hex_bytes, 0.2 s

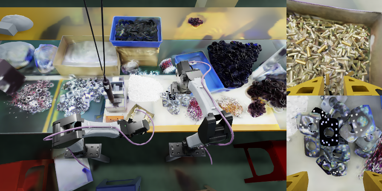R 218 787 435, 0 97 23, 100 -1 2, 53. L -12 902 283, 29 78 55, 91 -5 -40, 16. Camera 952, 1 89 46, 100 -1 0

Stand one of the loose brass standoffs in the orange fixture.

8008008008008008006E97FD7FA80580D8067F4D79
